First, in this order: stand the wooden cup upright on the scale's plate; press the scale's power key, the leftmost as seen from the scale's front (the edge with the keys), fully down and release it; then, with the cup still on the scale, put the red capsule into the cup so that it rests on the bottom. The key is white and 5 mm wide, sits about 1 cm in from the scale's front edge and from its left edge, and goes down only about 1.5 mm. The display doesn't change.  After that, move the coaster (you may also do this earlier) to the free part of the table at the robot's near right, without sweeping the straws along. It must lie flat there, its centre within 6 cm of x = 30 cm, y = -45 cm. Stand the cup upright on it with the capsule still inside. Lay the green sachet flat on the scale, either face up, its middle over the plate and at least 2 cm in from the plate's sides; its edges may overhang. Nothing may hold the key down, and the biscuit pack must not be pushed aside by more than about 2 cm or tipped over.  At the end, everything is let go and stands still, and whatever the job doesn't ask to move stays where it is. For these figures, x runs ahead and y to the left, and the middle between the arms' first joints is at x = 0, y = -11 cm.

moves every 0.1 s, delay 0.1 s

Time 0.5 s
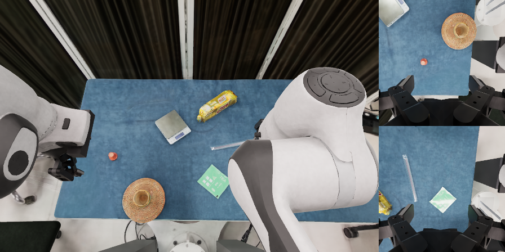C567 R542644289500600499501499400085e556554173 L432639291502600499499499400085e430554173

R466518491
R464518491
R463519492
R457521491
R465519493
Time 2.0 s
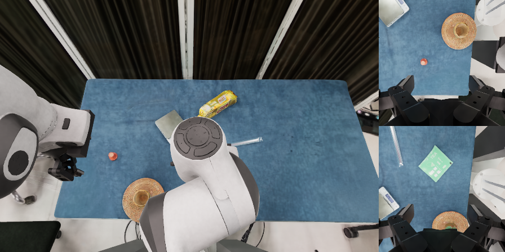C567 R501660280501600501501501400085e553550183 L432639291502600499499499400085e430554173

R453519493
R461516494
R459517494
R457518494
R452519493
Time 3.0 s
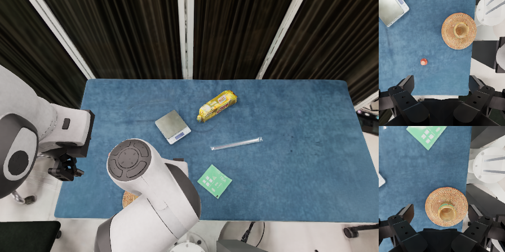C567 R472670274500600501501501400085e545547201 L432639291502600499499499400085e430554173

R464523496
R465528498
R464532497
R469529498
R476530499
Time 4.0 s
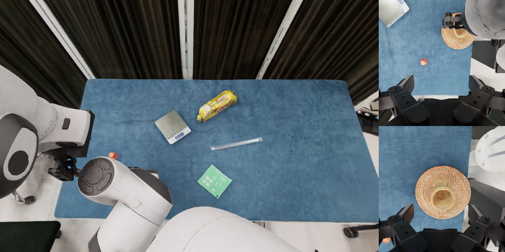C567 R459685271501600500501500400085e537550223 L432639291502600499499499400085e430554173

R494515502
R495514503
R495514503
R496515502
R496512502
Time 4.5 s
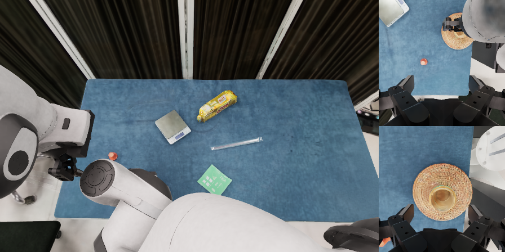C567 R458689271501600500501500400085e536551228 L432639291502600499499499400085e430554173

R496509501
R496507501
R496505501
R497504501
R498504501
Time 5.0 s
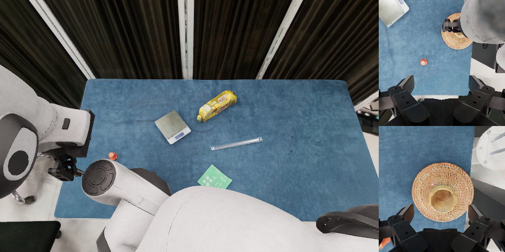C567 R457691272500600500500500400085e535552230 L432639291502600499499499400085e430554173

R498503500
R499502500
hold
hold
hold
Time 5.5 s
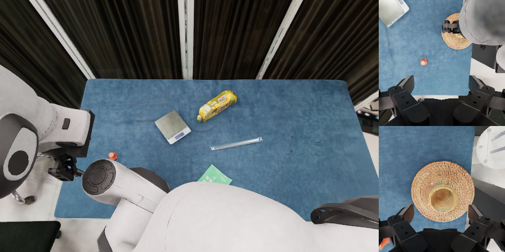C567 R457692272500600499500499400085e535552232 L432639291502600499499499400085e430554173

hold
R501511499
R500523498
R500531497
R500534495
R500530495
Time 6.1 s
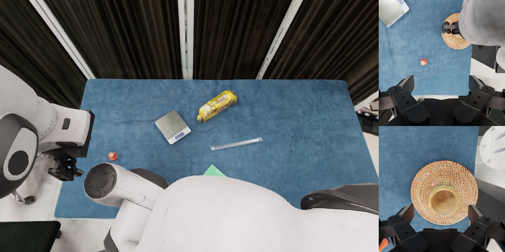C567 R457699271501600501500501400085e533555237 L432639291502600499499499400085e430554173

R500524497
R499516499
R498511500
R497505501
R497502501
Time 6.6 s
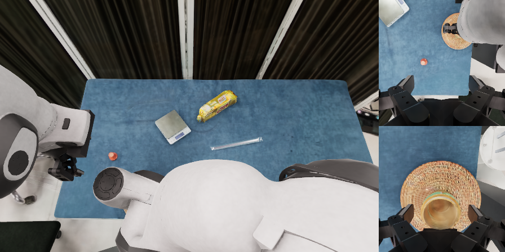C567 R457705271501600499500499400085e530558242 L432639291502600499499499400085e430554173

R498500501500500501460
R499499501500500501460
R499500501500500500460
R500500501500500500460
R500500501500500500460
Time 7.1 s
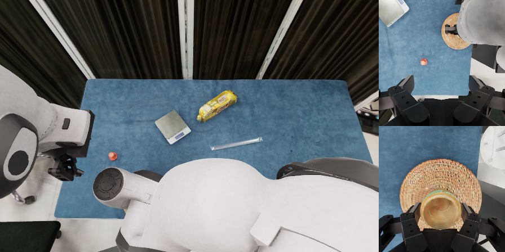C567 R457705271500600499500499400053e530558243 L432639291502600499499499400085e430554173

R500500500500500500460
R500500500500500500460
R500500500500500500460
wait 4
R500492500
R500485500
R500468500
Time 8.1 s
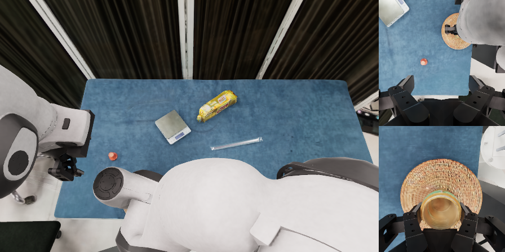C567 R456704271500600500500500400053e531557241 L432639291502600499499499400085e430554173

R502451499
R506455500
R509466500502498498490
R512481499502498498490
R513492496
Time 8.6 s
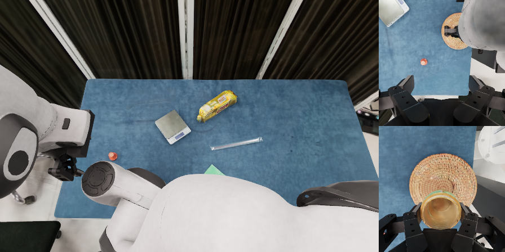C567 R453693272498600501499501400053e533554235 L432639291502600499499499400085e430554173

R513497495
R513497495
R510496497
R507495498
R503496499
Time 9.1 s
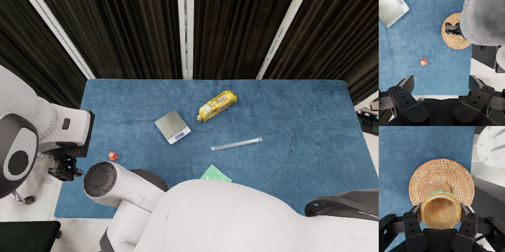C567 R457693271500600500500500400053e534553233 L432639291502600499499499400085e430554173

R501497499
hold
hold
R499501501
R499502501
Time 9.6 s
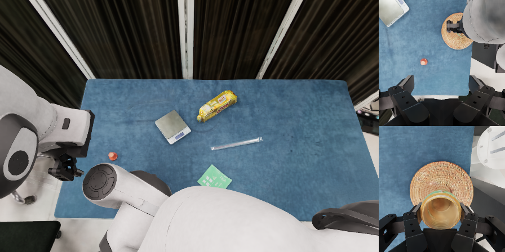C567 R457692271500600500500500400053e535552231 L432639291502600499499499400085e430554173

R499502501
R499502501
R498502501
R498502500
R498502500
R498502500
R498502500
R498502500
R498501501
R498500501
R498500502
R498499501
R498499501
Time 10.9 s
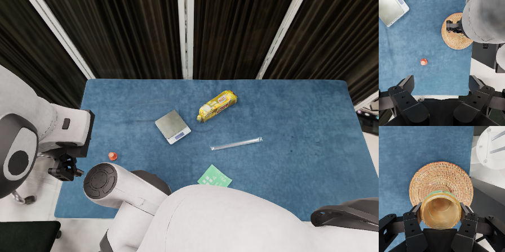C567 R457692271500600500500500400053e535552231 L432639291502600499499499400085e430554173

hold
hold
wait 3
R504500514
R509500528
R513501541
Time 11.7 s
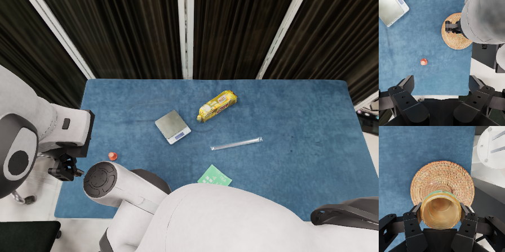C567 R458692275499600500500500400053e535553233 L432639291502600499499499400085e430554173

R511501535
R512502537
R512502538
R513501542
R510500533
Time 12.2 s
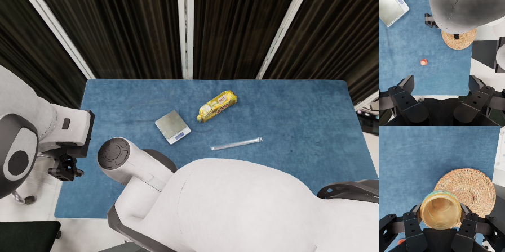C567 R462692289499600501500501400053e536554238 L432639291502600499499499400085e430554173

R511500535
R511501537
R513500542
R510500534
R511501536
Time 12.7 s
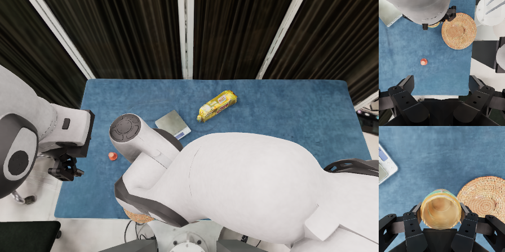C567 R466692302499600501500501400053e537556243 L432639291502600499499499400085e430554173

R511501538
R512500543
R509500534
R510500536
R510500538
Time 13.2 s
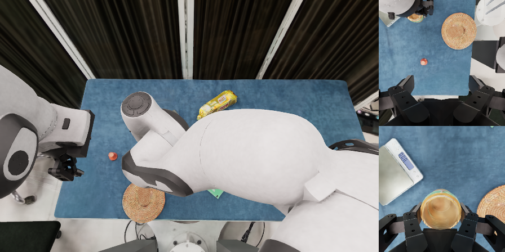C567 R471693315499600500500500400053e539559249 L432639291502600499499499400085e430554173

R512499543
R509499535
R510499537
R510500538
R511499544
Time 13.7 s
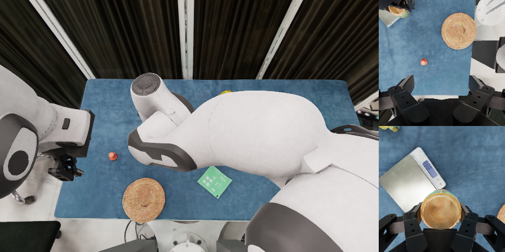C567 R475693328499600500500500400053e540563256 L432639291502600499499499400085e430554173

R508499535
R509504537
R509508538
R507509533
R505513527
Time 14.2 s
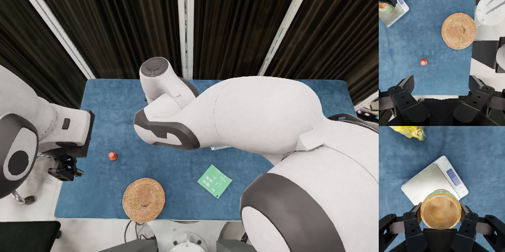C567 R479694341500600500500500400053e540568262 L432639291502600499499499400085e430554173

R503517521
R501516513
R499514508
R497509506
R497505505
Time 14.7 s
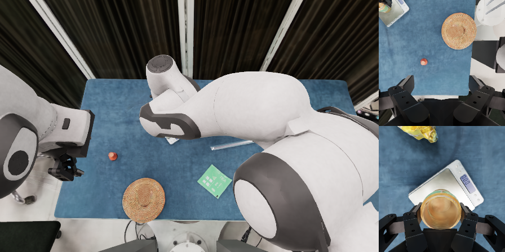C567 R481701345500600499500499400053e540573267 L432639291502600499499499400085e430554173

R496500505
R496498505
R497497505501500500527
R497497504501500500527
R497497504501500500527
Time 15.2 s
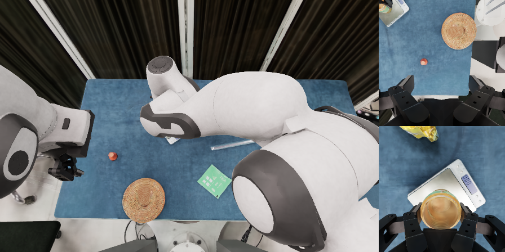C567 R481702346500600498500498400065e540574268 L432639291502600499499499400085e430554173

R497497503501500500520
R498498503501500500511
R498498502
hold
hold
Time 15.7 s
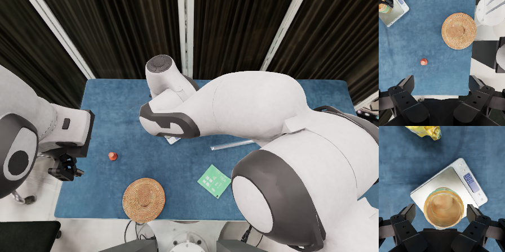C567 R480701347500600499500499400080e540573268 L432639291502600499499499400085e430554173

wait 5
R500490499
R500480499
R500463499
R501448497
R502453495
R503466492
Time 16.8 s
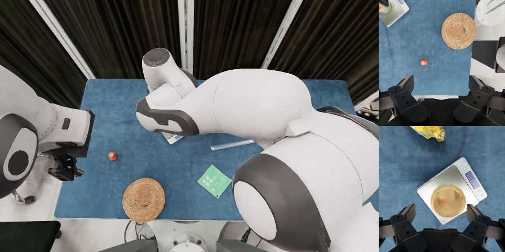C567 R479691349501600501500501400080e540571266 L432639291502600499499499400085e430554173

R504481491
R505493490
R505498490
R504498490
R504497491
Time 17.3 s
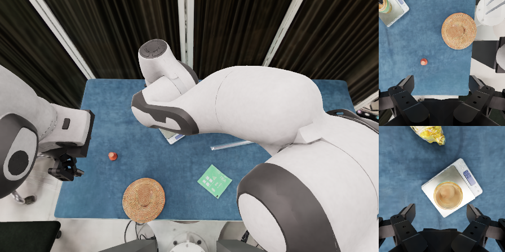C567 R479689348501600500499500400080e540569263 L432639291502600499499499400085e430554173

R503496493
R502495495
R501495497
R500497498
hold
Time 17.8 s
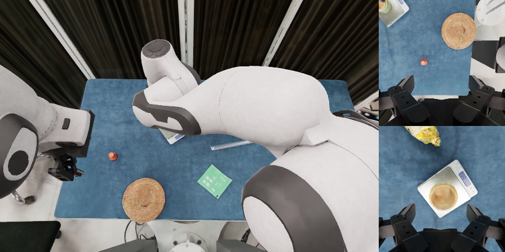C567 R480687346500600499500499400080e541568262 L432639291502600499499499400085e430554173

hold
R500502501
R500502502
R500501502
R500501502
R499501502
R499501502
R499501502
R499501502
R499501502
R499501502
R499501502
R499501502
R499501492500493500478
R500501482500485500478
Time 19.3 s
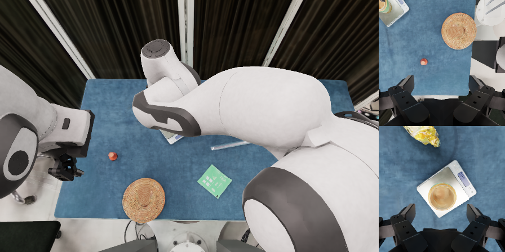C567 R480687346500600499501499400076e541567261 L432639291502600499499499400085e430554173

R500501472500479500461
R501499464501476500471
R503496460502475500460
R506494459502474500469
R507498460502474500462
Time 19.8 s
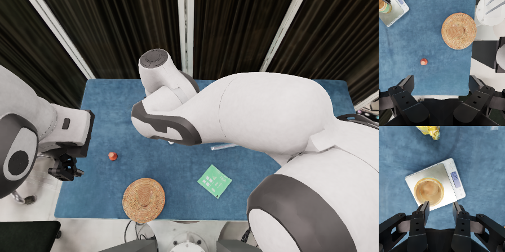C567 R479689335500600497532498405024e542565259 L432639291502600499499499400085e430554173

R508503462503474500472
R508514469503475500481
R508522477503478500491
R507519485502484499500
R506519492502490500500
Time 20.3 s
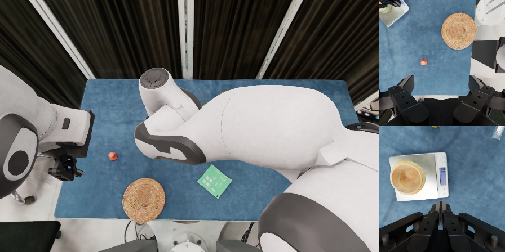C567 R480694326500600498554498416001e543562256 L432639291502600499499499400085e430554173

R503518497502494500500
R501519500502496501499
R501519501502497500499
R501518501
R500516501
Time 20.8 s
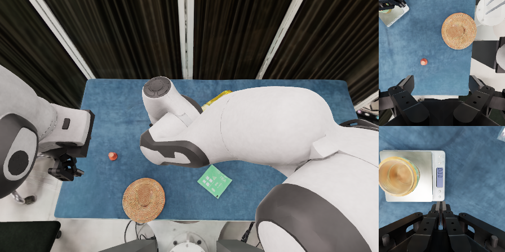C567 R481700325500600498558498419001e543564258 L432639291502600499499499400085e430554173

R499514501
R498513500
R497513500
R497510501
R497507501
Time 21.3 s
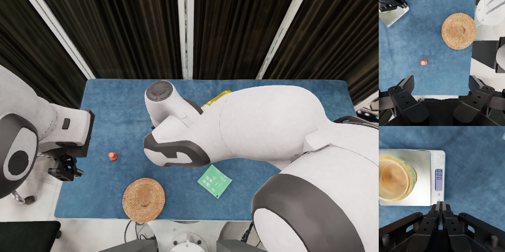C567 R481703325500600498559498419001e543566260 L432639291502600499499499400085e430554173

R497505501
R497503502
R497503502
R498503501
R498502500
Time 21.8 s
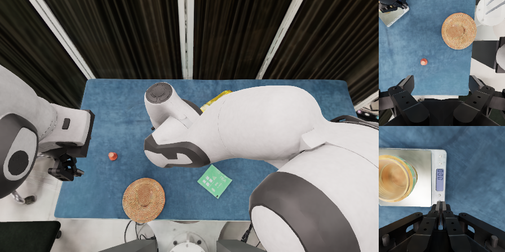C567 R481704325501600499559499420001e542566261 L432639291502600499499499400085e430554173

hold
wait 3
R501502501
R500504501500501500499
R500506501
R500507501
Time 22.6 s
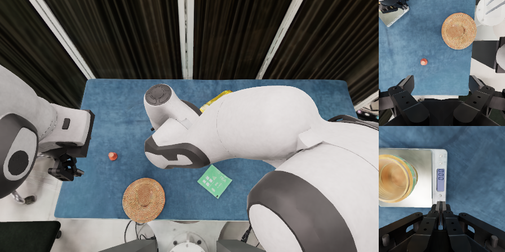C567 R481705326501600500558500419001e542567261 L432639291502600499499499400085e430554173

R499507501
R499507501
R498507501
R498507501
R498506501
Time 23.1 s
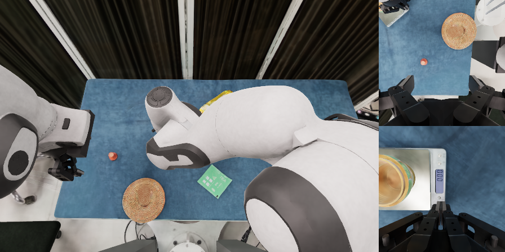C567 R481707325501600500558499419001e542568262 L432639291502600499499499400085e430554173

R498506502
R498505502
R498505502
R498506502
R498507502
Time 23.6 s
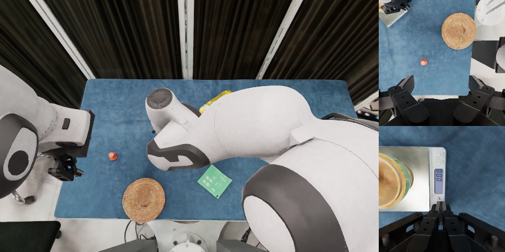C567 R481708325501600500558500419001e541568263 L432639291502600499499499400085e430554173

R500500500
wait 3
R500485499
R500470498
R500455498
R501457496
R504454486499504499499
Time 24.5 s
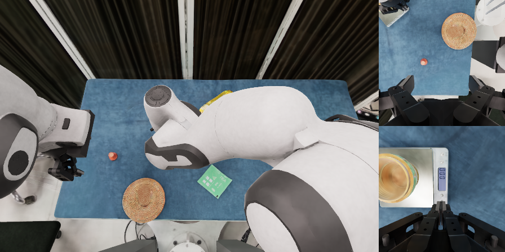C567 R479700327500600502557502418001e542565258 L432639291502600499499499400085e430554173

R506455475498509499499
R508462471498510499499
R509468460498515498499
R509474451498519498499
R510481453498517498499
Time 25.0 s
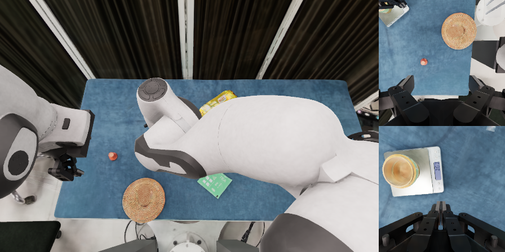C567 R478691320499600501545502411001e542558249 L432639291502600499499499400085e430554174

R510486452498517498499 L497513506
R509490452499518499499 L494527513
R507492453499518499499 L492536517
R506493452500518500499 L489545520
R505493451500519500499 L487548520
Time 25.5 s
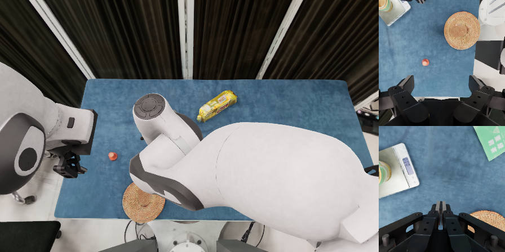C567 R479689304500600499522499402001e541553238 L431647296503600499500499400085e430551181

R506493453501518500499 L486546520
R506493453501519499499 L485546520501501502493
R506494453501519499499 L484546521501501502493
R506494455501519499499 L485544520501501502495
R506494455501519499499 L485545520500501502490
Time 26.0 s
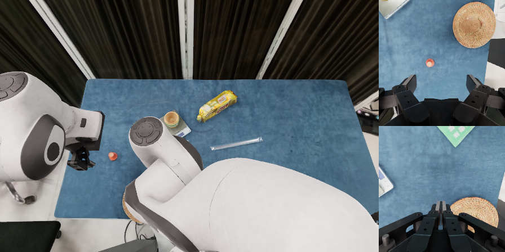C567 R478688290500600498501498400001e541550228 L428662302502600499500499400078e430548195

R507494455502519500499 L485546520500501502490
R507494457502518500499 L485544520500501501492
R508496456502519499499 L486546519501502501489
R508497456502519499499 L487547518501502501489
R508498458502519499499 L489546517501501501491
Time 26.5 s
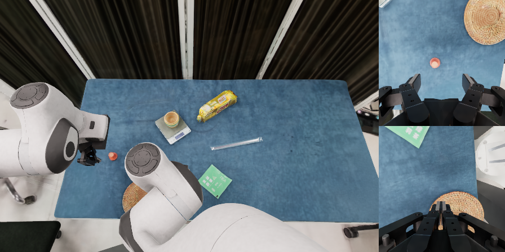C567 R477688275500600498478498403001e541548217 L425678308501600500500500400057e429547212

R508504459502519499499 L491548513500501501495
R508509462502519499499 L492548511500501501495
R508512465502518500499 L493546510500501501495
R508510475501513500499 L494534508
R508514483501509500499 L495520508
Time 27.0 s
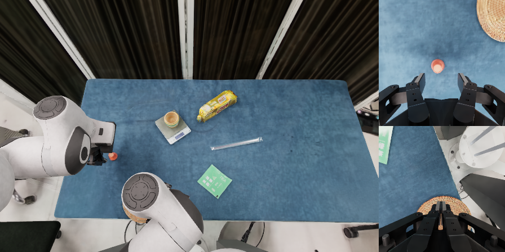C567 R477692262500600499457499410001e540548211 L423695309500600499500499400052e429549228

R507516490501506500499 L496509507
R506519493501504500499 L496501507
R505521494 L496499506
R504520495 L496499505
R503518495 L496499504
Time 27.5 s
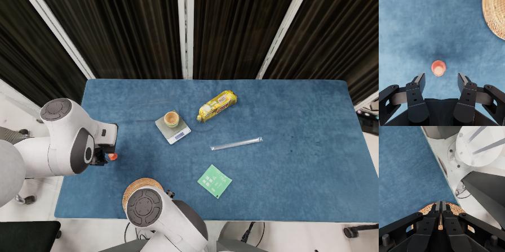C567 R478696260499600501453501412001e539548213 L423697310500600499499499400052e429550233

R503516496 L497500503
R503515496498502500499 L498500502
R503514496
R503513495
R503510496
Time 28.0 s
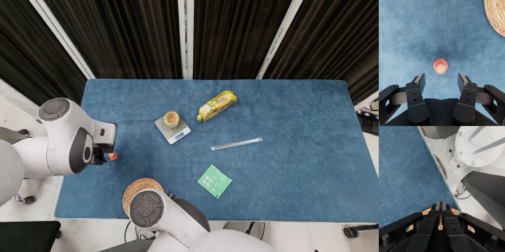C567 R478701259499600501452500412001e538549220 L422696311500600500499500400052e429550233

R503507497
R504504499
R504503500
R504502501
R504502500
